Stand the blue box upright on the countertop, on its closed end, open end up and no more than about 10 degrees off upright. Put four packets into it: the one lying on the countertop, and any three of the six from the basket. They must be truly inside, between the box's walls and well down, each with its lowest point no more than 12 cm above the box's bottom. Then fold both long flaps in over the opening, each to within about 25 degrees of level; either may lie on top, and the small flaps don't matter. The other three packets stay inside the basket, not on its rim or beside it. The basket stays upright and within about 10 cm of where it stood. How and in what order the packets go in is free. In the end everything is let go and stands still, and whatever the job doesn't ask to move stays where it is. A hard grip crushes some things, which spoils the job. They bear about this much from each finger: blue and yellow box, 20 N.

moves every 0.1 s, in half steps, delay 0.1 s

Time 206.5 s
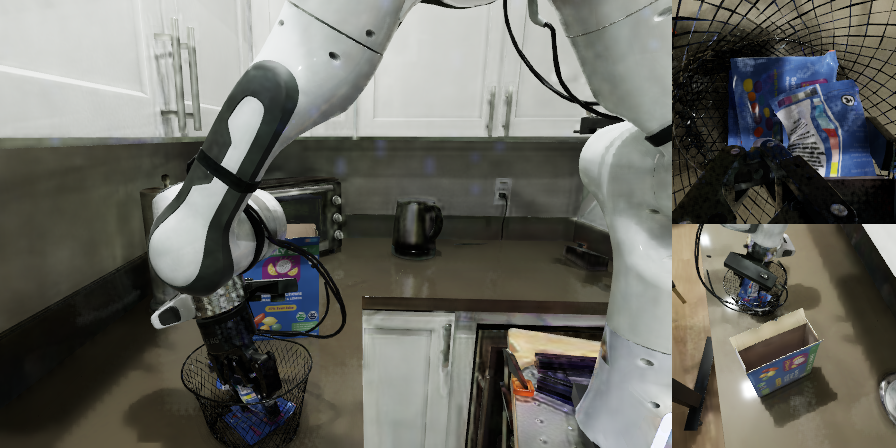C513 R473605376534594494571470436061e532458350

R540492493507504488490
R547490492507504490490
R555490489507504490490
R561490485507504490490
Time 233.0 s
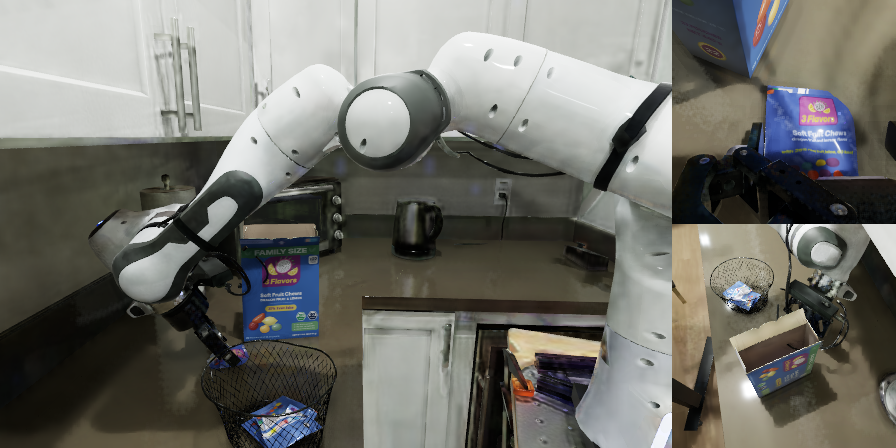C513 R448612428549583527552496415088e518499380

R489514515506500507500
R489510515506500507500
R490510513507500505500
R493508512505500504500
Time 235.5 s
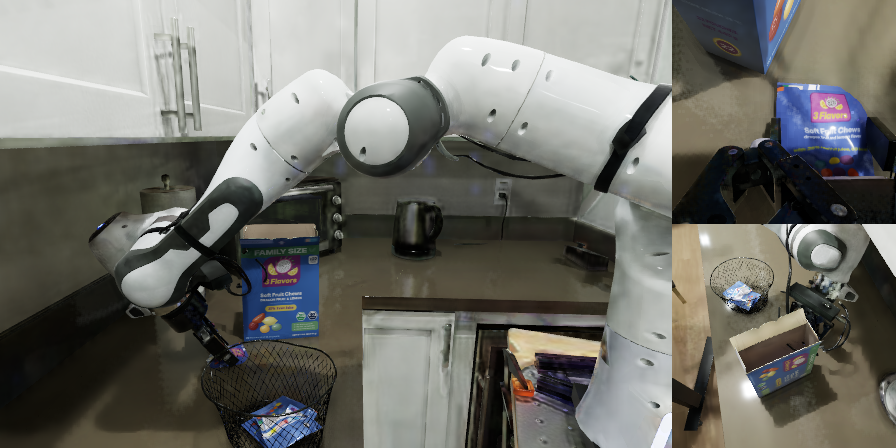C513 R446613430546584530553501415063e518500379

R506506496498502499460
R506506496
R506506496
R506506496
R506506496
R506506496
R504506495
R504506495
R504506495
R504506495
R504506495
R504506495
R504506495
R504506495
R504506495
R504506495
R503506497
R503506497
R502494494
R502482490
R501472487
R500460485
R498448484
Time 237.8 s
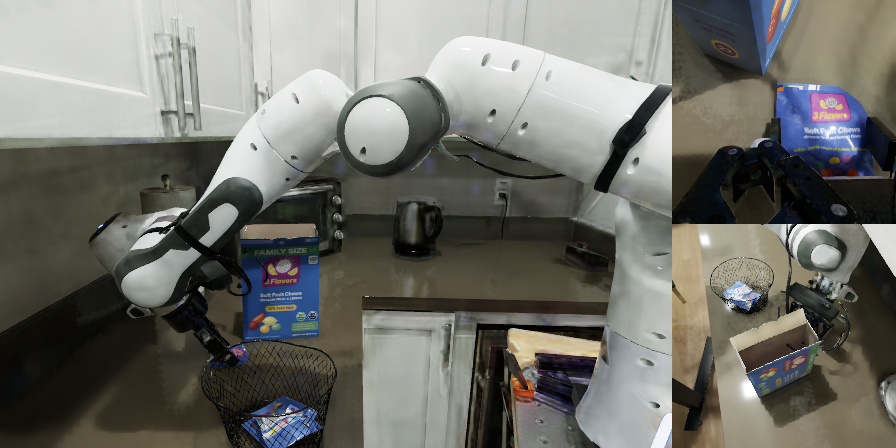C513 R447613430547583529552500415063e518500379

R497436481
R496438485
R497444488
R498454490
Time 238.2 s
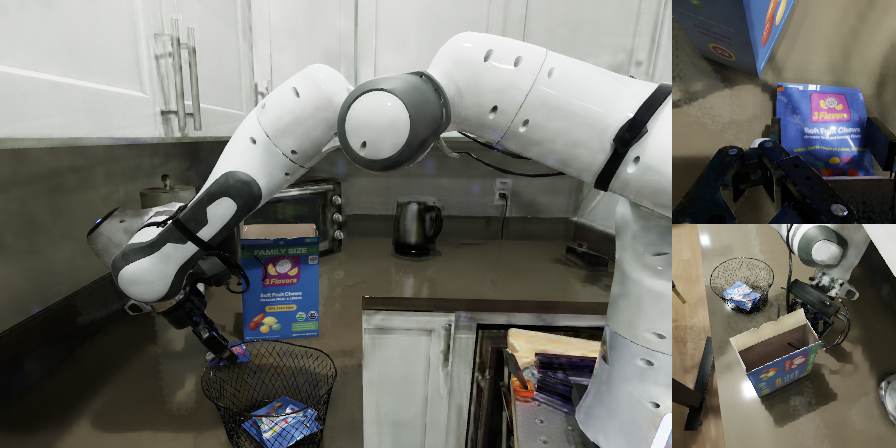C513 R446610429547584528551500414063e518498379

R499460491
R499464491
R499462493
R499464493
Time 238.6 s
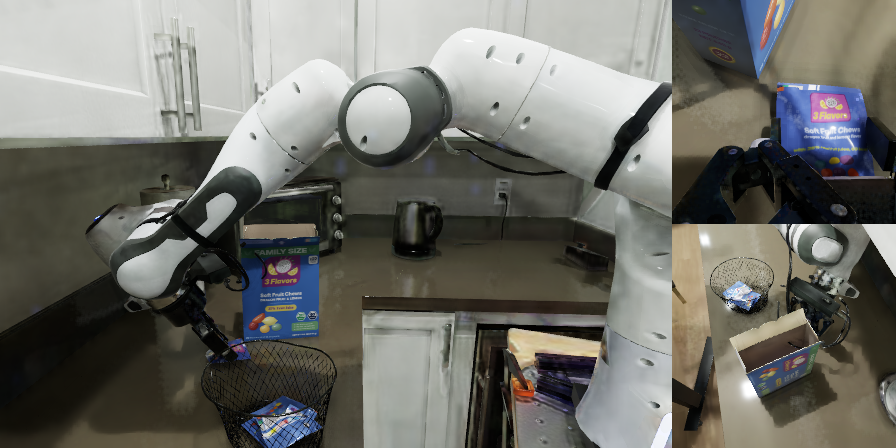C513 R446608428547584528552500414063e518496379

R500472496
R502486496
hold
R502508501
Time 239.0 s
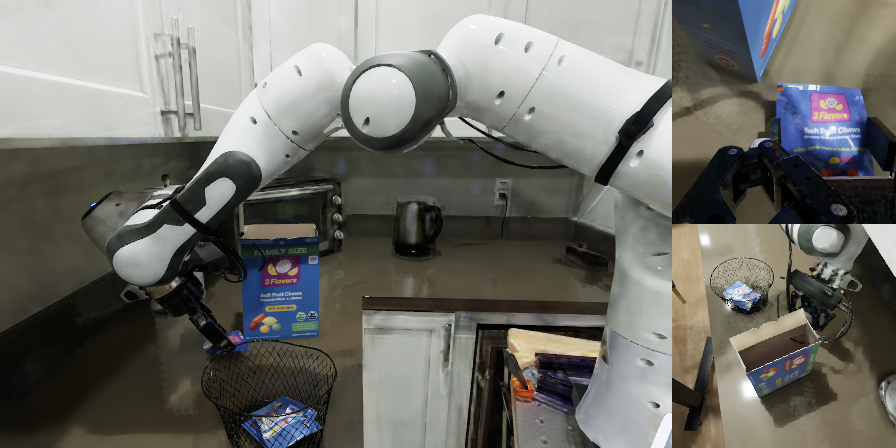C513 R446603427547584528552500414063e519493378

R499510502
R497508503
R492506503
R492504503
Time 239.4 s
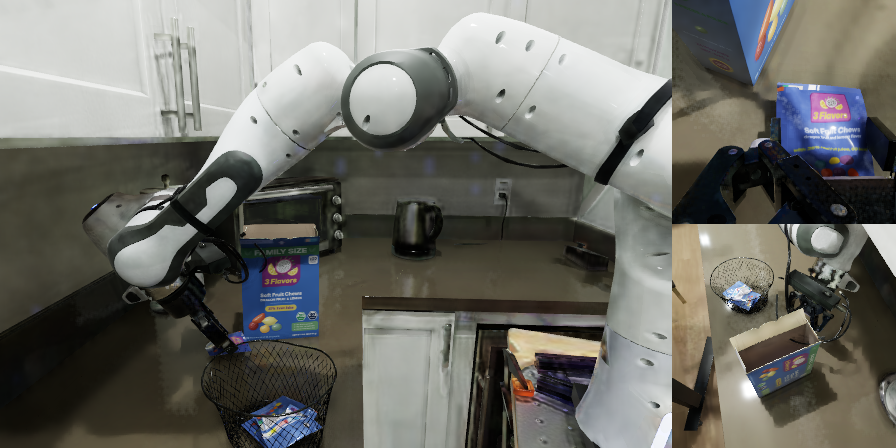C513 R447604427548583528552499414063e519492378

R492504503
R492504503
R492504503
R492504503
R489498500514498513490
R490490493526496524490
R496480494541496535490
R512462492550498541490
R528444495552502546490
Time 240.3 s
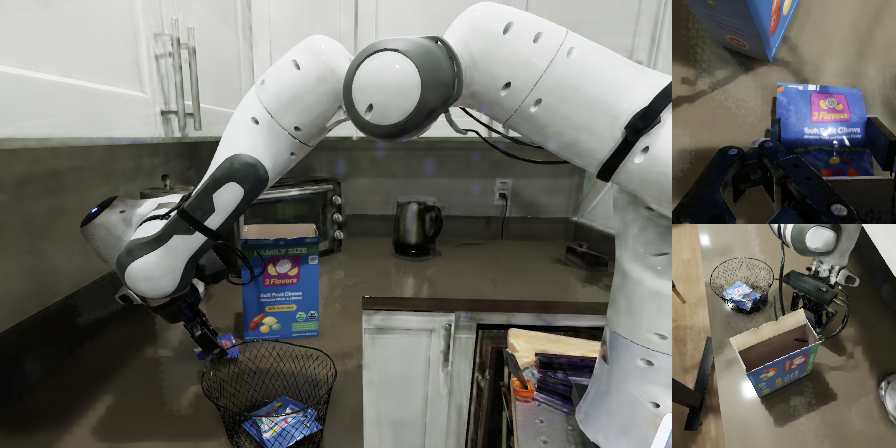C513 R440606428533585541552521417063e520486374

R543432497548506551490
R559420499540512554490
R572410499531518559490
R587396494520526561490
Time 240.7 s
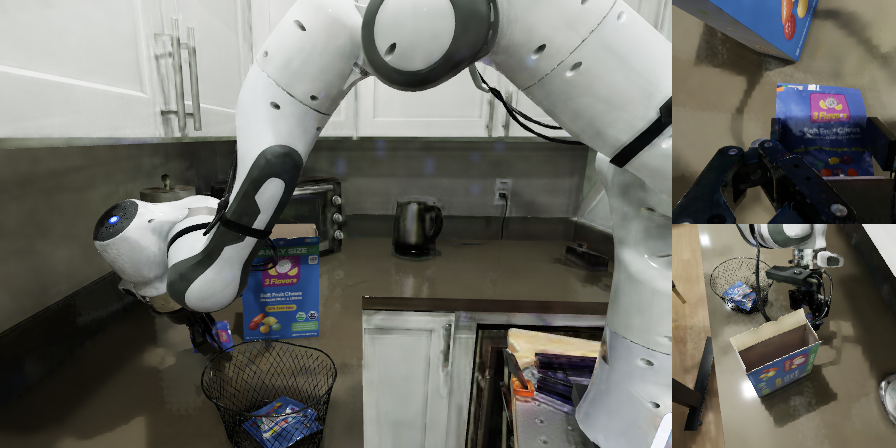C513 R440598429512579560538553424063e524472365

R599386488508530562490
R605378478495536561490
R609372470487538560490
R607368463482542557490
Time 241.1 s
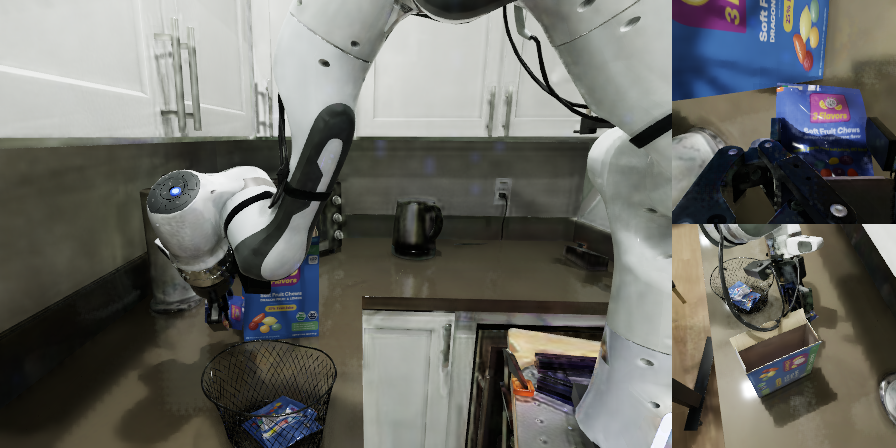C513 R449583430497578562506563422063e535455360

R603366457479544554490
R593366455478546551490
R585366458480548550490
R573370468483550549490
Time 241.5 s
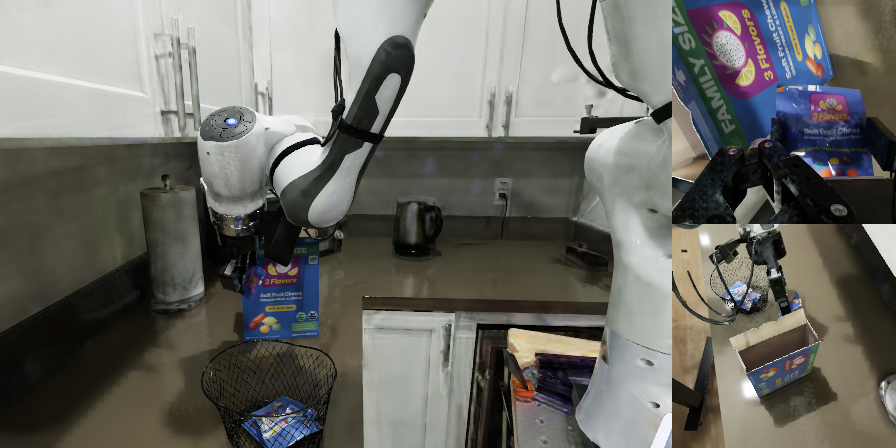C513 R458564427489581557470552420063e553441361

R567374481487554546490
R558384501491556542490
R550392515494558539490
R540406534497560538490
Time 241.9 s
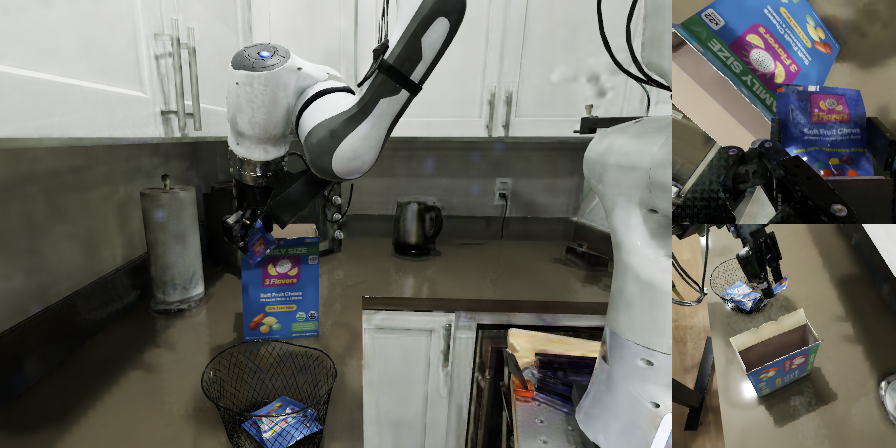C513 R463546428484581556438536430063e568433362

R532420551499562537490
R526438570502564536490
R517452586507564535490
R514472600511564535490
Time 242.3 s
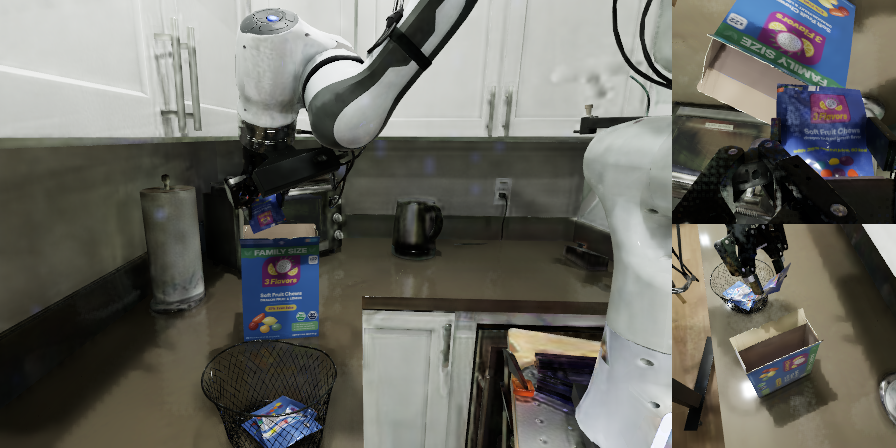C513 R466536436486579559414520453063e574431363

R510490609514564534490
R508514603516556529490
R504532591516548524490
R499528563513530514490
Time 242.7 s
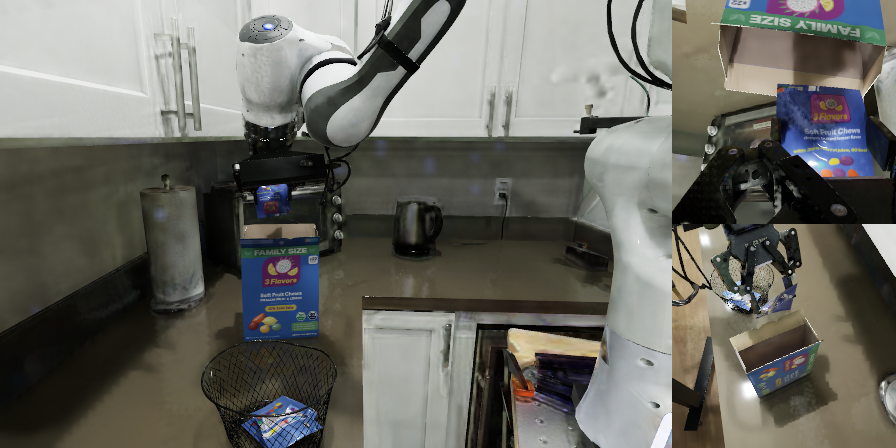C513 R468536450492575565402505482063e570433364

R496518540510516507490
R492504523507506503490
R496496515506502501490
R497492512
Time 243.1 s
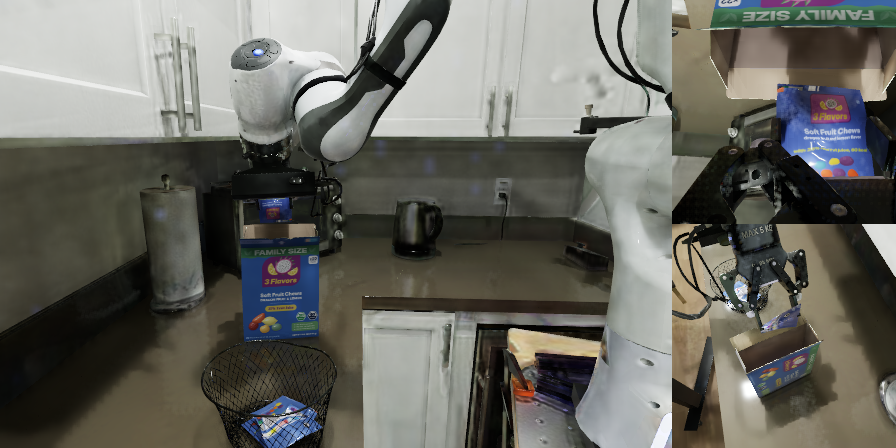C513 R468539453494573568401503489063e565435364

R500494511
R502496510
R503498508
R502500505
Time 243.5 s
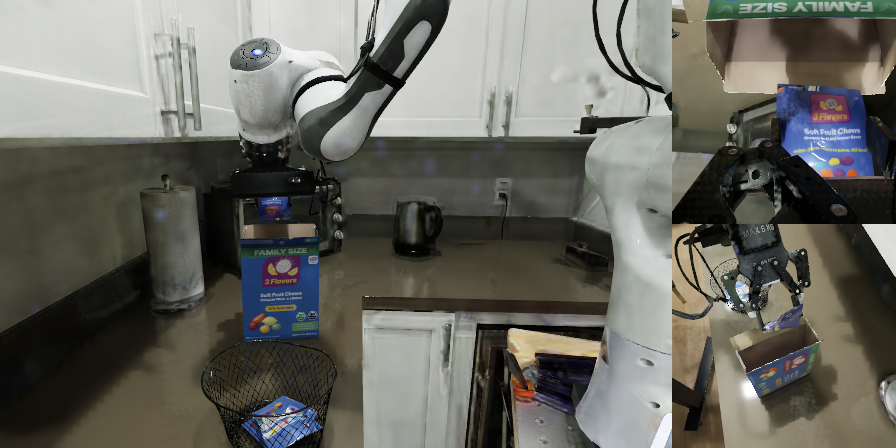C513 R468538454494572569401503489063e564435364

hold
hold
hold
hold
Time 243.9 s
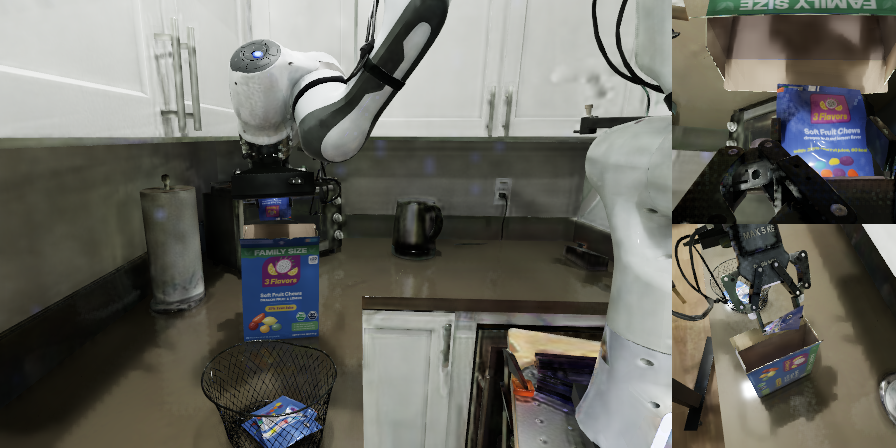C513 R468538455495572569401503489063e563435364

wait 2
R503516497
R505534498
R506550496
R507560494
R505566493
R502568494
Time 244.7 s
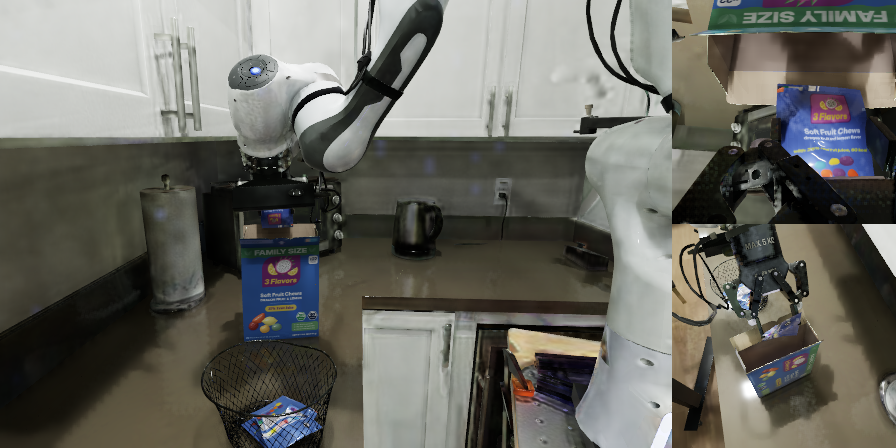C513 R468544455497571571401505490063e560437364

R502566494496498505490
R502566496496498505490
R502548496496498505490
R502532496497498503490
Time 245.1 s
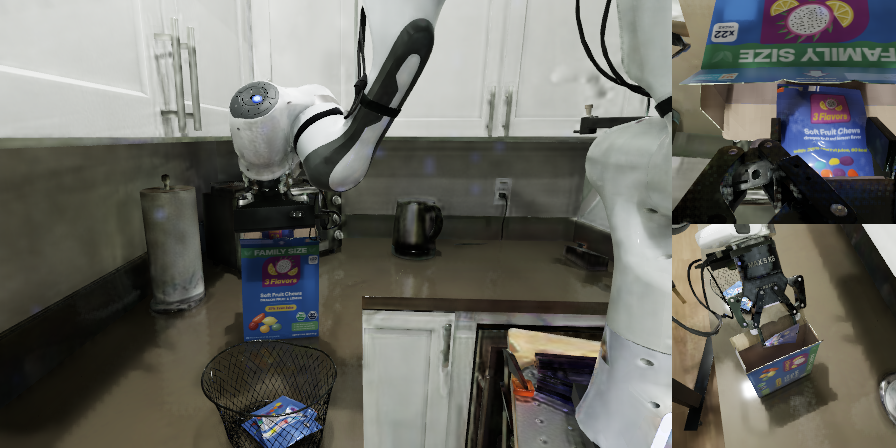C513 R469553455497571571401504491063e555439364

R500516496497496503517
R498506495496496505517
R498502495496496505517
R500502496496496505511
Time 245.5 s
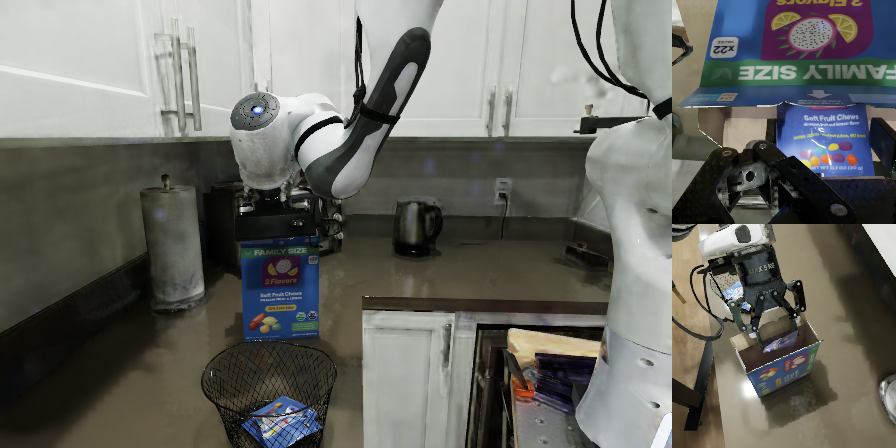C513 R469554455496571571401504490078e554440364

R502502496
R504504495
R505504493
R505502493
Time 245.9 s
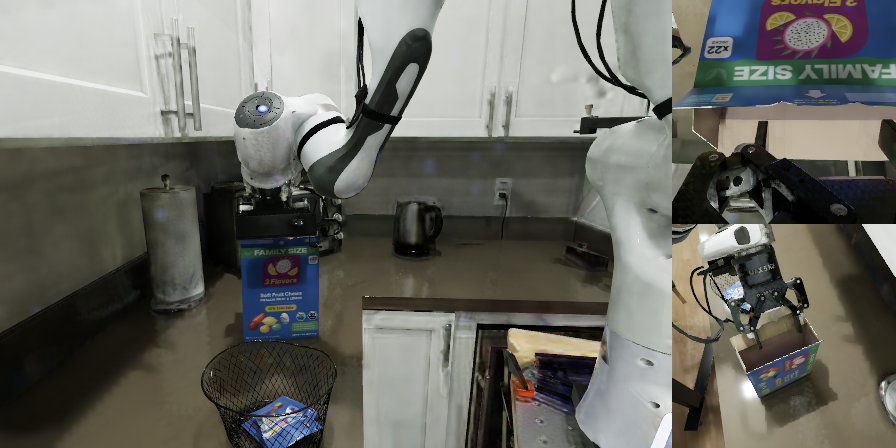C513 R468555455494571570401503489081e554440364

R504498495
R503496497
R502496496
R501496498
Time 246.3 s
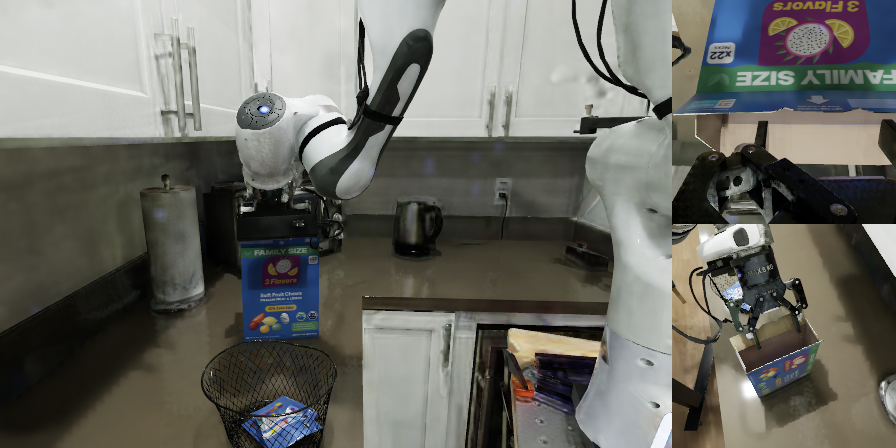C513 R469555454494572569401502489081e554440364

hold
hold
hold
hold
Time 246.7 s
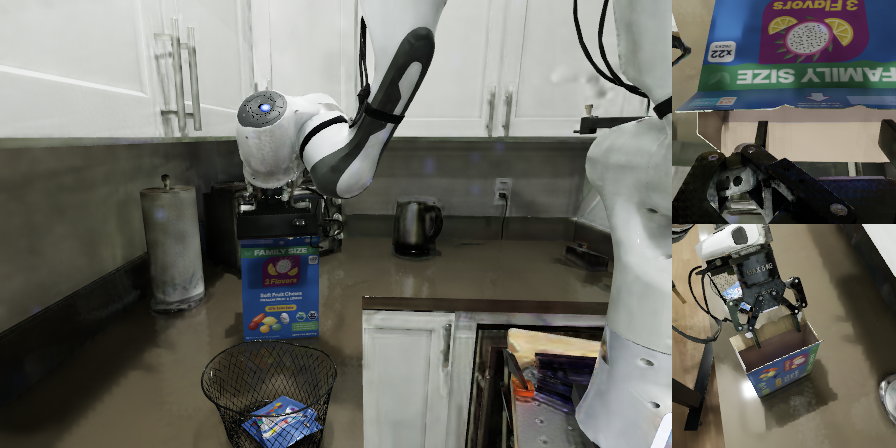C513 R469555454494572569401502489081e555439364

hold
R501470492499498497500
R502440486
R502424479490472489500
R507420475482448481500
R511440474475430472508
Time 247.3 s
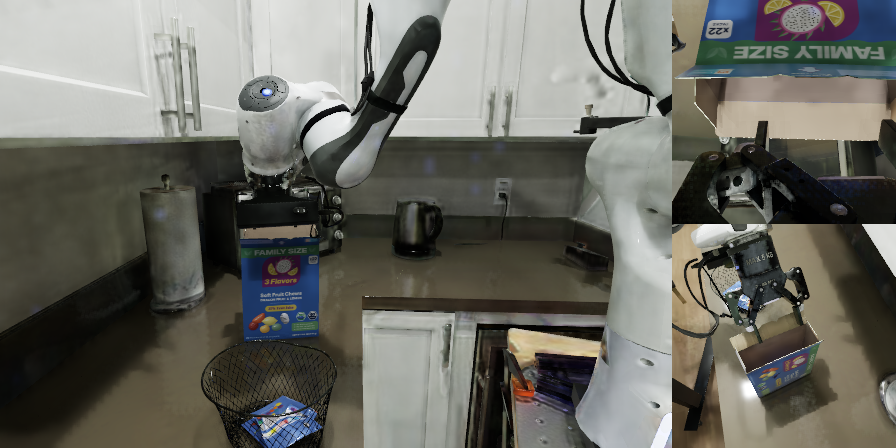C513 R467547453489573567402505479081e561437365

R516458478474422469508
R514478482479422469507
R509492484485438474500
R504500485487440475500
